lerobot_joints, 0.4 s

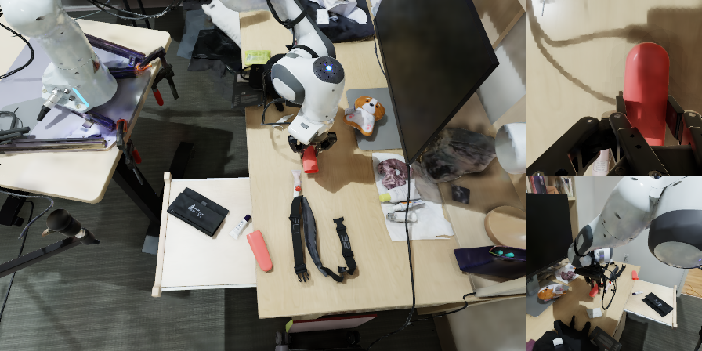R joints 29 64 -43 -87 50 131 45, 686 -76 35, 0 -2 -100, 97 25 0, 38. Camera 638 -613 919, -8 44 -89, 98 18 0
{"j1.pos": 28.7, "j2.pos": 63.6, "j3.pos": -42.7, "j4.pos": -86.9, "j5.pos": 50.2, "j6.pos": 131.2, "j7.pos": 45.1, "grip.pos": 44}

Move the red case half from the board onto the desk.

{"j1.pos": 26.5, "j2.pos": 65.8, "j3.pos": -41.4, "j4.pos": -83.2, "j5.pos": 50.6, "j6.pos": 129.8, "j7.pos": 45.5, "grip.pos": 0}
